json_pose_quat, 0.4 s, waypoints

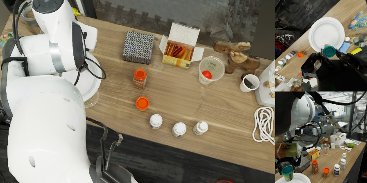R 567 355 219, 1 4 -100, 63 78 3, 51. Camera 259 62 1082, 28 8 -96, 26 -97 0
{"arm": {"position": [0.567, 0.355, 0.219], "rotation": [0.003, -0.334, -0.943, -0.019], "gripper": 0.051}}

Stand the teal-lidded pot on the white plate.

{"arm": {"position": [0.574, 0.424, 0.216], "rotation": [0.000, -0.342, -0.940, 0.001], "gripper": 0.011}}
